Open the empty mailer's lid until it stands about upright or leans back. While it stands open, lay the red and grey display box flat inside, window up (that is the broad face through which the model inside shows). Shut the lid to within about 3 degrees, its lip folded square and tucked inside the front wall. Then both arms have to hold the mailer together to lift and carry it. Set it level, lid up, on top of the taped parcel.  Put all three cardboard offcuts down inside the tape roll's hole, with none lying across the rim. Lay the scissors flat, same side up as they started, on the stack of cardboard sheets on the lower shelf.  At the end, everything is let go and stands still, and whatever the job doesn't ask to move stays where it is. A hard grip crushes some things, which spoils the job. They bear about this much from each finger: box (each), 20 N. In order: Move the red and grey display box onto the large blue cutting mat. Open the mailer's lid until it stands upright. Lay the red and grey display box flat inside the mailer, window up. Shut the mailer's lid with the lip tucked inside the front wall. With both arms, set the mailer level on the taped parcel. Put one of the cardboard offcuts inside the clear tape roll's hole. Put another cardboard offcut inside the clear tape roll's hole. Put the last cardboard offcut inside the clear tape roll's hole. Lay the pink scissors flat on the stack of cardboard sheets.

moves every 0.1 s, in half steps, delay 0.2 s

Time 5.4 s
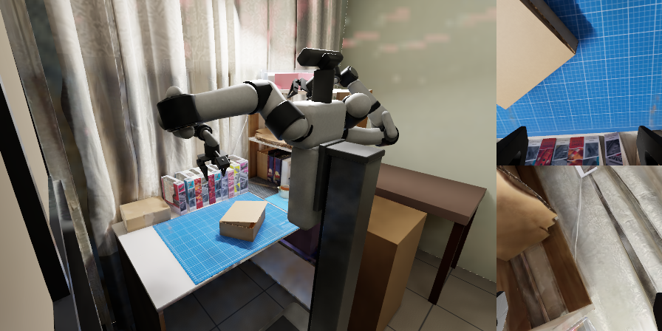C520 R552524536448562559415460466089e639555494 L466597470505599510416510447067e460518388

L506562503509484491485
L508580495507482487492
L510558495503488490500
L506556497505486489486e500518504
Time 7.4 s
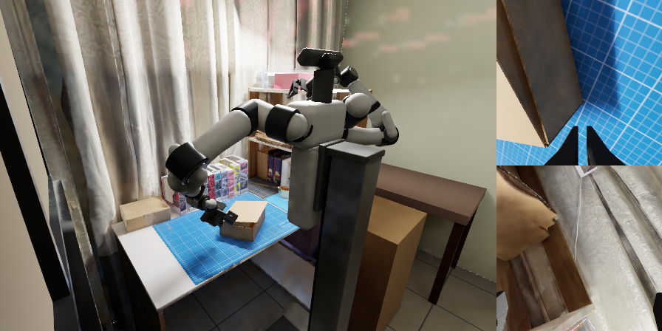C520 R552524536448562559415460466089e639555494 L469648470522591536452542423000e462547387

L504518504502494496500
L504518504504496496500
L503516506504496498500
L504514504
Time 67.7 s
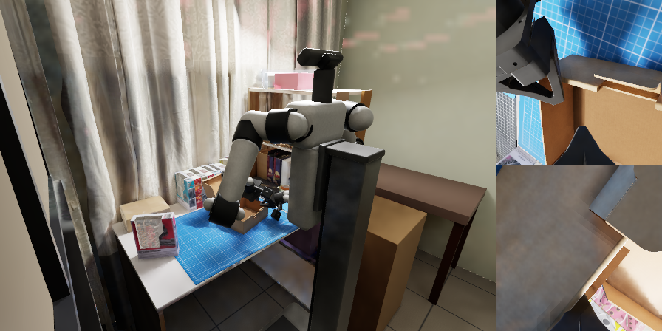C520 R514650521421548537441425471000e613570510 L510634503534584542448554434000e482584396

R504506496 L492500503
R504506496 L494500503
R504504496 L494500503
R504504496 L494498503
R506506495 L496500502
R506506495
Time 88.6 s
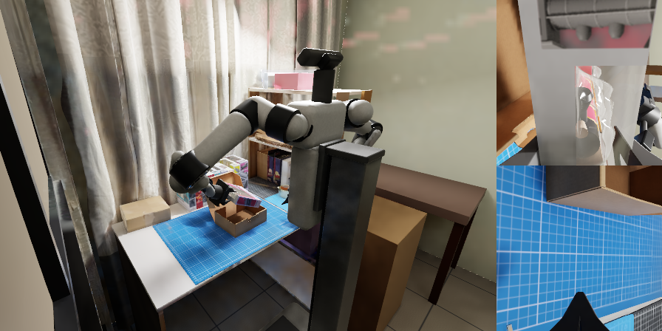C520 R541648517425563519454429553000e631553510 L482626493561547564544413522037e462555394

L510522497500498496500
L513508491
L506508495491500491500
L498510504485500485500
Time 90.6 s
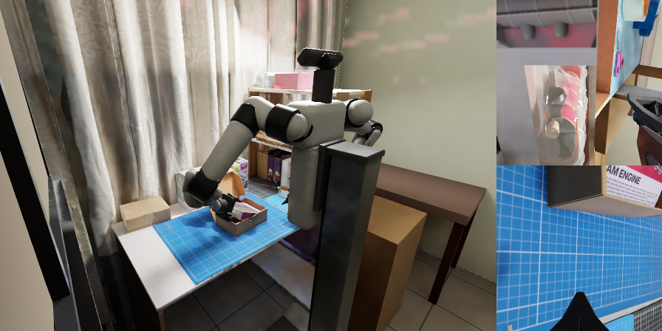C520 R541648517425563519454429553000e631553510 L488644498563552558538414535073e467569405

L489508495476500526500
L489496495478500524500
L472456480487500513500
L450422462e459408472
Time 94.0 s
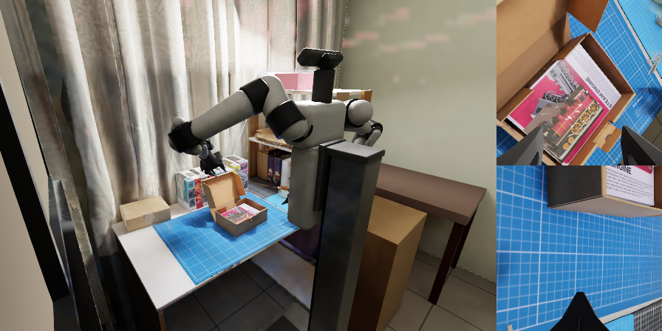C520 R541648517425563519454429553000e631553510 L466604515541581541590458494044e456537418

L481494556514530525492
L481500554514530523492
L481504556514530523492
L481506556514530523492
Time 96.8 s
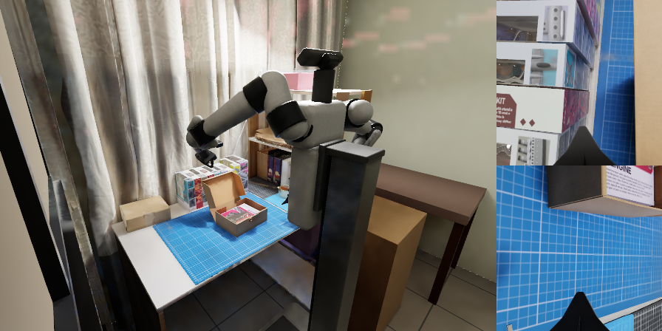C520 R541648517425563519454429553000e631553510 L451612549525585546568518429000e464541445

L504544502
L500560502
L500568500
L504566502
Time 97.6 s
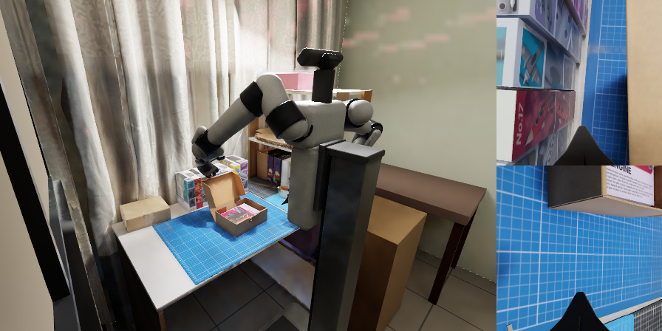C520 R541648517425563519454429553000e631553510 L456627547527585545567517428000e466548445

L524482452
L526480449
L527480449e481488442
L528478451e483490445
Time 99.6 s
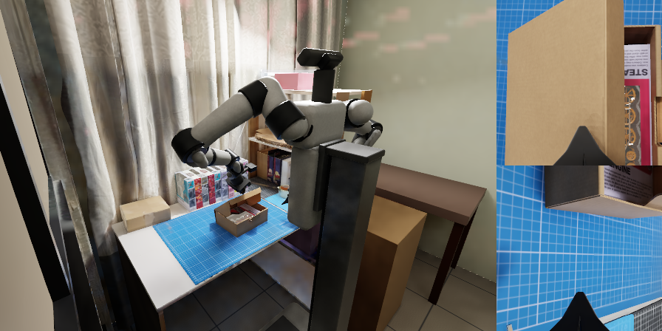C520 R541648517425563519454429553000e631553510 L494630506525585546568518429000e459545412

L516546480e511538487
L513546485
L505540491
L504534496
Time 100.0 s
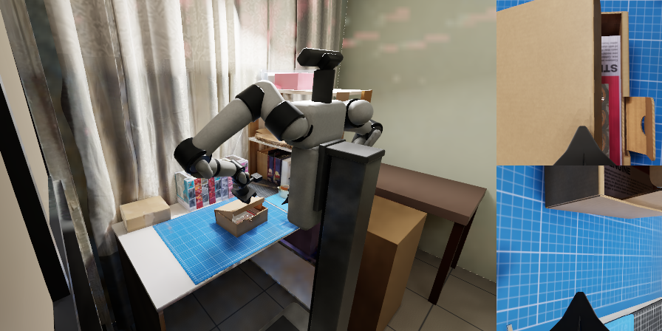C520 R541648517425563519454429553000e631553510 L499640499526586544568516429000e460551411

L506528499
L504530500
L504528500
L504528500
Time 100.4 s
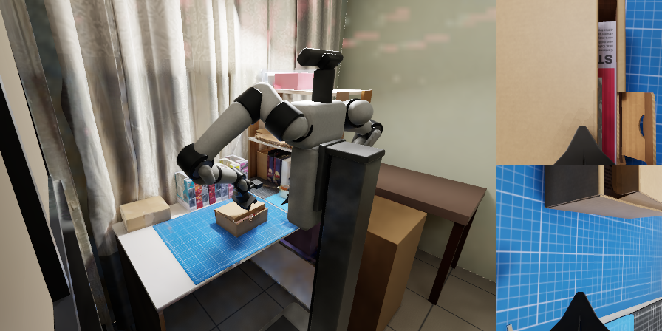C520 R541648517425563519454429553000e631553510 L500646498526586544568516429000e462555411

L502522502
L500516502
L498506504
L496500504
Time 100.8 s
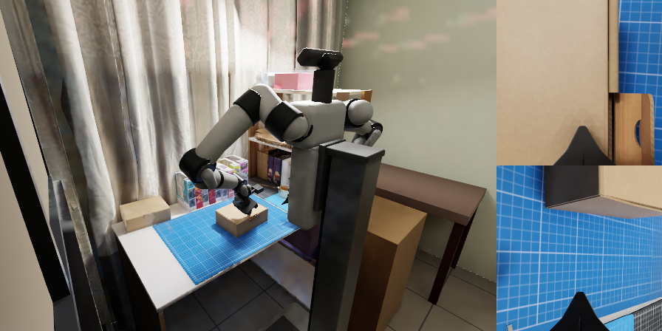C520 R541648517425563519454429553000e631553510 L501651497526586544568516429000e463557411

L496480504
L494460505
L496446504
L486448503
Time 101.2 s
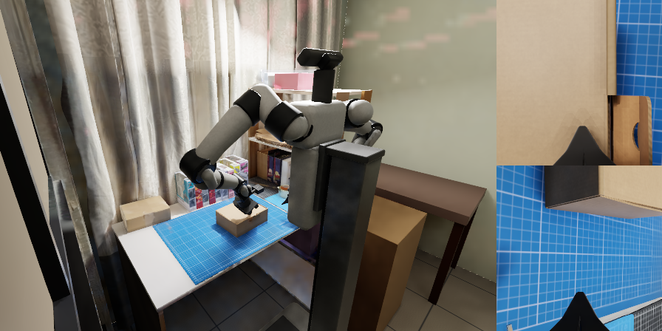C520 R541648517425563519454429553000e631553510 L502648498527585545568516428000e462556411

L490470499
L492490497
L494500497
L496500496
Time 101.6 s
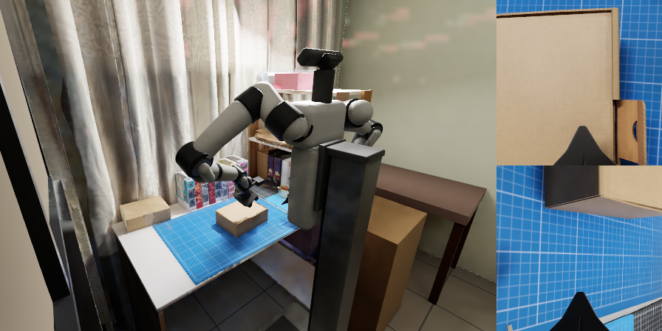C520 R541648517425563519454429553000e631553510 L501641499526585545568517429000e461552410

L496498498
L496498498
L496498498
L496498500
hold
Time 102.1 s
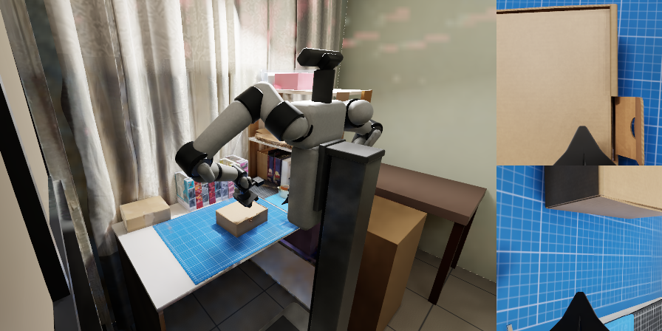C520 R541648517425563519454429553000e631553510 L501641498526585545568517429000e461552410

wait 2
R486492503500498500500 L500500500502500500540
R474486506 L500500500502500500540
R467482509500496500500 L500500500500500500540
R477486514 L502500502500502500534
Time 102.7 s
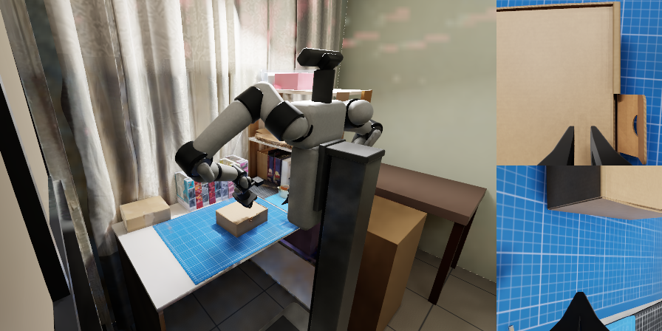C520 R540648516425564517452430553000e631553510 L500641498525585546568518429030e461552410

R479488514 L502500502500502500522
R481488508 L502500502500500500510
R479486510
R479488512502498502500
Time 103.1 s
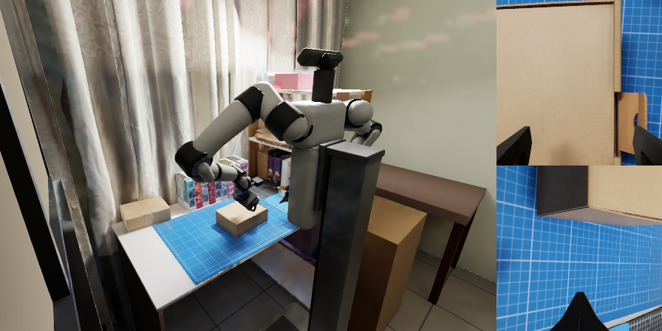C520 R537646517425564516451430553000e630553511 L500641498525585546568518429064e461552409

R481490512
R481488510
R483488508
R487490507
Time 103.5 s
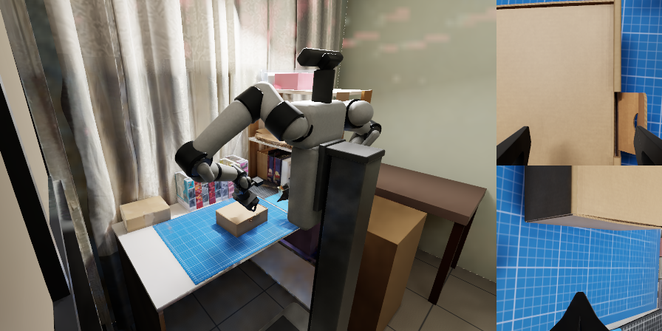C520 R534645518425564516451430552000e630553511 L500641498525585546568518429064e461552409

R491494509
R495496507
R495496507
R495496507
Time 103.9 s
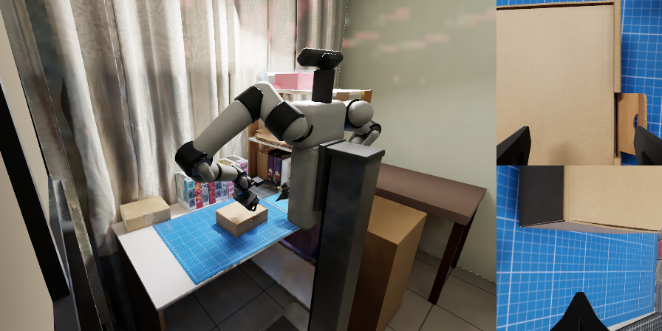C520 R533644518425564516451430552000e630553511 L500641498525585546568518429064e461552409

R495496507
R495496507
R496498504
hold
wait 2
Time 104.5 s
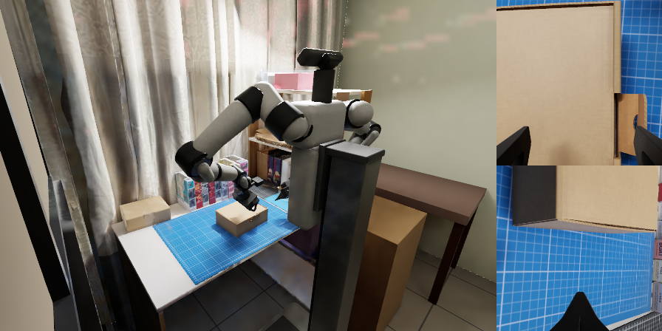C520 R532644519425564516451429552000e630553511 L500641498525585546568518429064e461552409

hold
L498500502502500500500e502502496
L493496509508496499500e503510486
L481490514514492499500e507520469
L469488515520488500500e512528453
L454492506522486504500e517532440
L449496493525486508500e522532432
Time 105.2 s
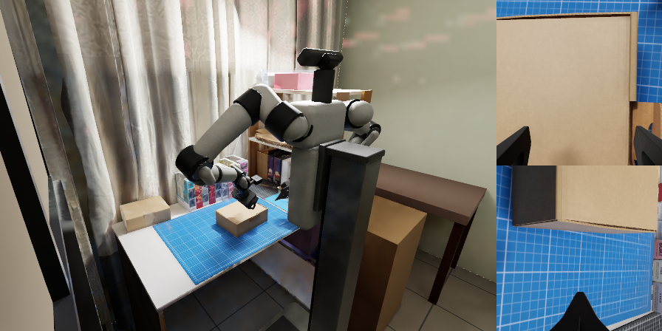C520 R532644519425564516451429552000e630553511 L497638502523581554571524434064e462556404

L442498479525486512500e527528425
L440502463522488516500e529524423
L447504453518494520500e531516423
L461502445514500523500e530508429
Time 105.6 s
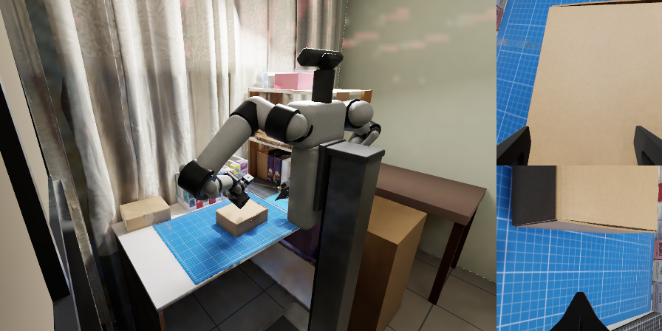C520 R532644519425564516451429552000e630553511 L482635501508569572573545449064e468561390

L477502444512504523500e528500435
L493500446510508523500e525496443
L508500451508512521500e522494454
L518500460506514518500e515492465
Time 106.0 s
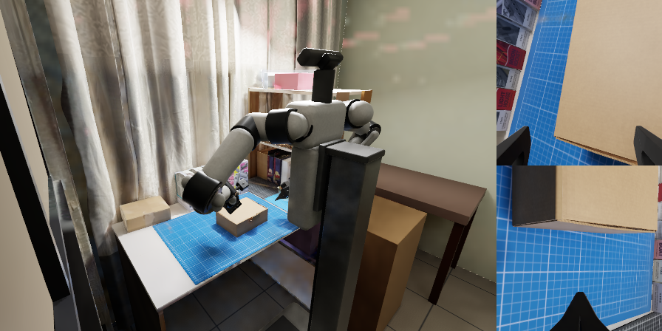C520 R532644519425564516451429552000e630553511 L476634493498563578564560453064e472563380

L522500472503512512500e510492475
L516498482503508508500e505494486
L509496493502504504500e501496494
L506498497
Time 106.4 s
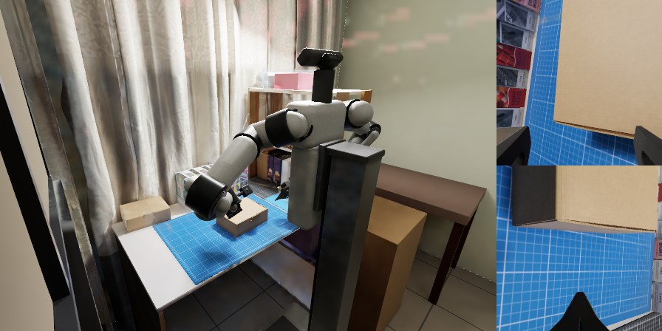C520 R532644519425564516451429552000e630553511 L478634488498560580555567450064e475562374

L504498500
hold
hold
hold
hold
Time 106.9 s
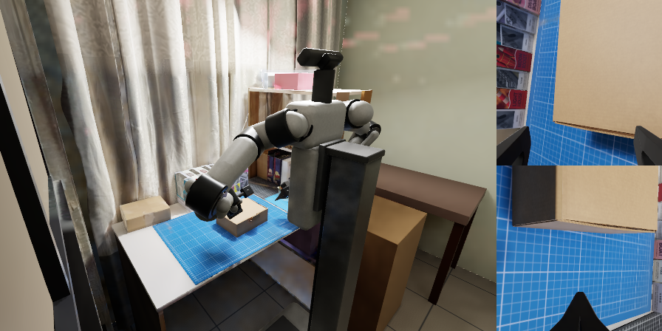C520 R532644519425564516451429552000e630553511 L479634487498560580554568450064e475562373

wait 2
L502504500504494496500e510510497
L507518493509476485500e537536485
L514542477514452473500e576566471
L518564452513434465500e609578462
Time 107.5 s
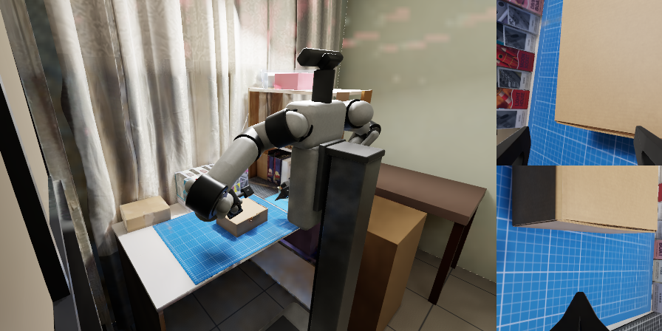C520 R532644519425564516451429552000e630553511 L479634487495557582558569456064e480565372

L517580426507428465500e625568460
L513576419499436472500e617548465
L512556437496456480500e584528478
L507528469497480490500e539512490
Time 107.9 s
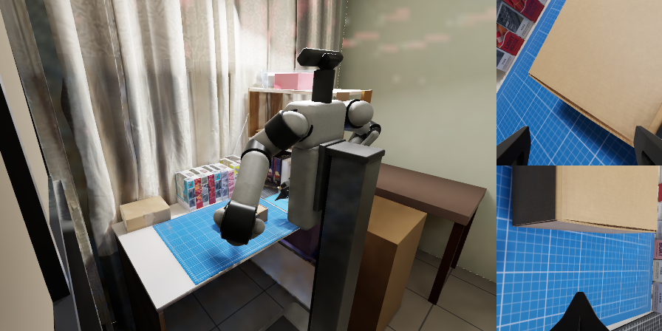C520 R532644519425564516451429552000e630553511 L481645476470554579583556493064e496575366

L497510490498492498500
L494506497
L496506498
L496506498
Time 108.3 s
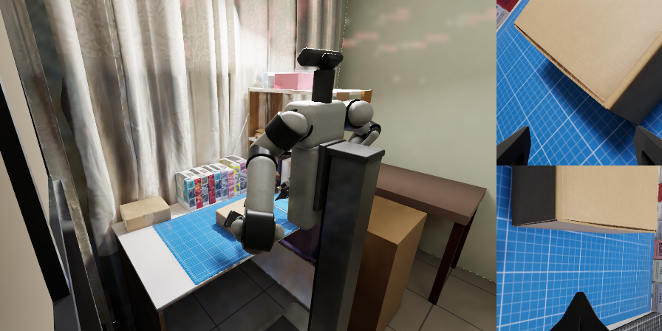C520 R532644519425564516451429552000e630553511 L482648472466556575585553500064e504578364

L498506496
L498504498
hold
hold
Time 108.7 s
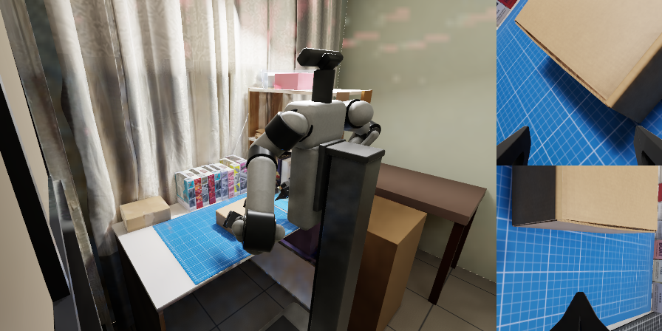C520 R532644519425564516451429552000e630554511 L482649472465556575585553500064e504578364

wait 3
R496506496 L502508504
R489512495 L505516510
R479528488 L510528521
R475540486 L511534531
R481530486 L508522525
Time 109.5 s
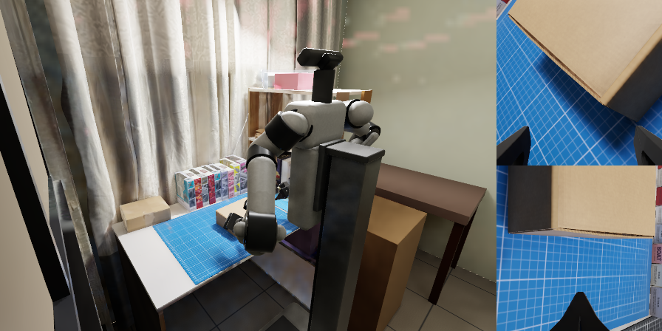C520 R529645519424563516451428550000e629557510 L482653473464557574585553500064e506581366

R484526483 L506514524
R485528485 L510516525
R487532485 L512520523
R491520487 L508508517e525514510
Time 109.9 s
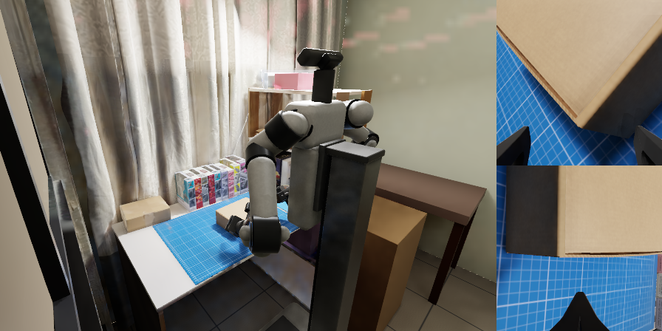C520 R525651517424563517452428550000e627564507 L484658477463557574584554501064e509585370

R491514487 L506500518e527512508
R491510487 L510500517
R493510485 L511502515
R495510486 L511502513
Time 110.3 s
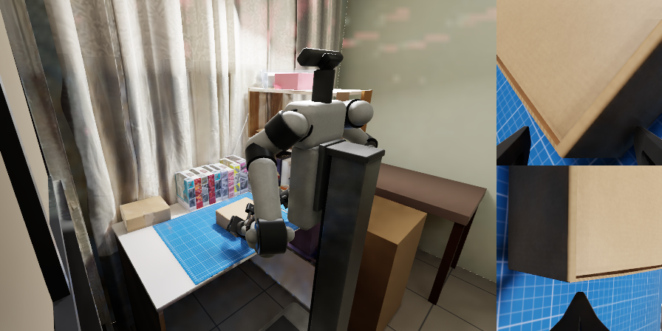C520 R522652516424562517452428550000e626568505 L484659481463556574584554501064e512588373

R497512484 L507500515
R496510482e503516484 L507500515
R496508480e503514484 L507502513
R496508476 L511502511e518508504
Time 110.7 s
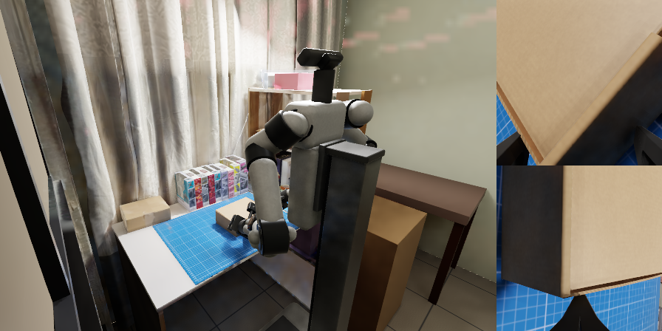C520 R520653516424563518452428550000e625570504 L485659483463556574584554501064e513589374

R494504480 L511502509e518506502
R496502478 L512500505
R496502478 L514500505502504496500
R496502480 L514502503502504496500
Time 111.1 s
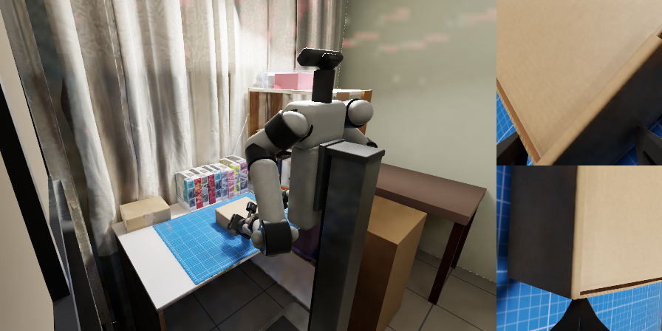C520 R520654516425564519452428550000e625571503 L484659484462556574584555502065e515590375

R498502480 L514500505502504496500
R496502480 L514500505
R496502480 L514502503
R498502480 L514502503
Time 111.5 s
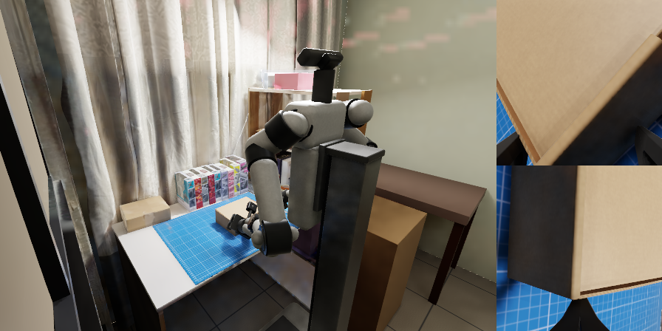C520 R520654516425564519451428549000e625571503 L484659484462556574584555501065e515590375

R498502480 L514500503
R496502480 L512500503
R496502480 L514502503
R498502482 L514502503
R498502482 L512502503
R494502476 L515502507
R490502475 L517500512
R492502475494496501500 L517500512
R492502475494496501500 L519500510
R493496472494496503500 L519496508502504496500
R493492472496494502500 L519490508
R493478472498492504500 L521480506504504498500
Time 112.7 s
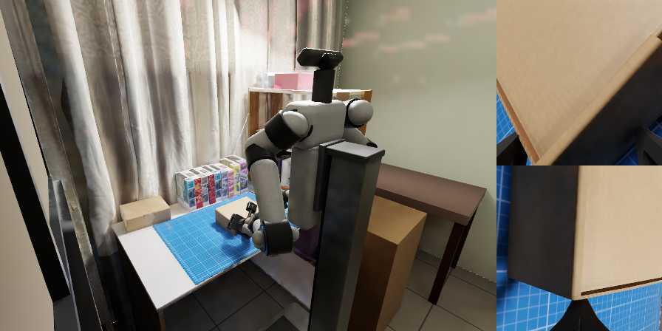C520 R520654517425564520451428549000e625571503 L484659484462556574583555502065e515590375

R493464472503492506500 L521468506506504499500
R487448473507492507500 L515450509508504501500
R481438472507490509500 L509442507508502503500
R467438465505488512500 L492442503511504505500
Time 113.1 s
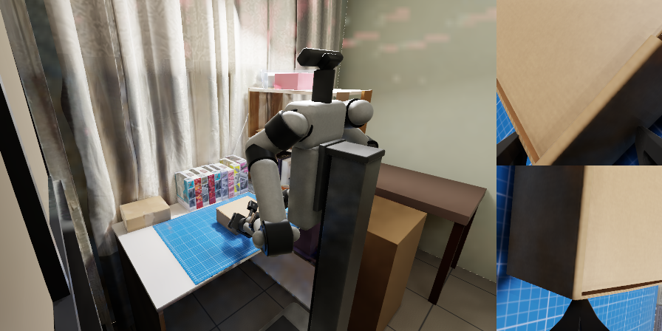C520 R521651516426564521449426544000e626569504 L485656484462555574583555501066e515589373

R454440462505490512500 L480448498510504503500
R434444460505492510500 L463454493508506501500
R422452459503494508500e468528499 L453462490506506499500
R437462468501496508500e470520505 L472472497506506497500
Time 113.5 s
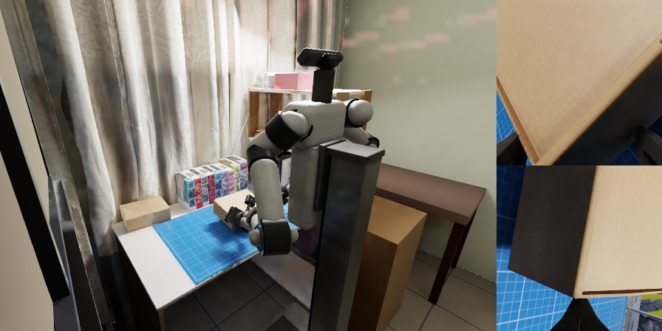C520 R516643512424561522449423537000e626568505 L479647481460551576581558503066e512586370

R436464476503496508500 L474474498506506497500
R427466475505496506500 L467476493506508495500
R431464468501494508500 L465476493504508500500e457474488
R433464470503496508500 L466474497504508498500e455472490
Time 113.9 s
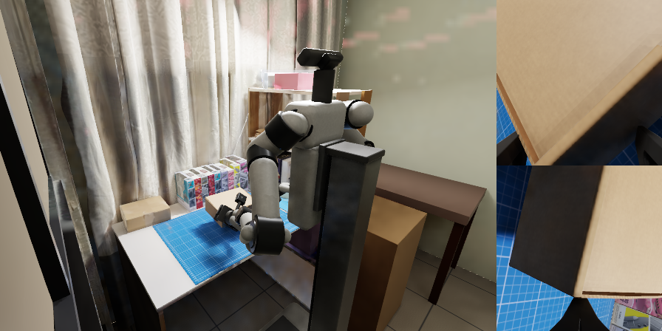C520 R506640507424561522448422535000e621573503 L468644478460551577581559503066e507582367

R427464469505496508500 L459474494506508497500
R429462466501496510500 L462472497504508502500
R433468470501494506500e452522502 L467478495504508498500
R429470466502494504500e444524501 L463480491504508496500
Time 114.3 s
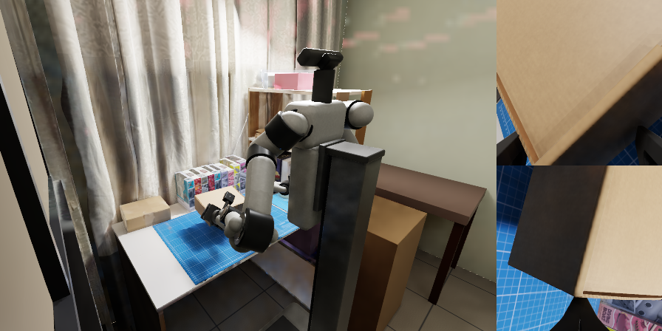C520 R495636504423559524449420533000e614580501 L456640475460549578580560503066e500578365

R431462470503494508500 L467480495504508500500
R433462472505496508500 L467478495504508500500e470476497
R429464466505496506500 L461482492502508496500e469474495
R433464468503496508500 L463480495502508500500
